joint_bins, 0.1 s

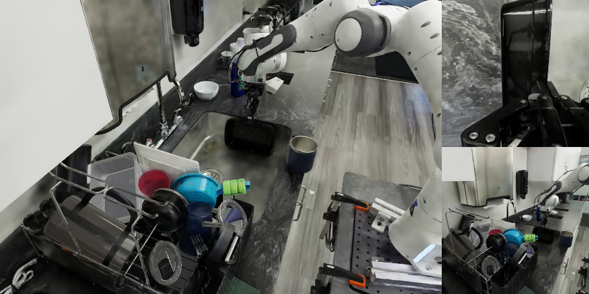R joints -41 56 6 -75 3 122 -40, 579 -391 16, -4 19 -98, 1 98 19, 5. Camera 308 590 705, 29 -71 -63, -92 -38 0

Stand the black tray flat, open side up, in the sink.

127 130 129 131 129 126 127 0
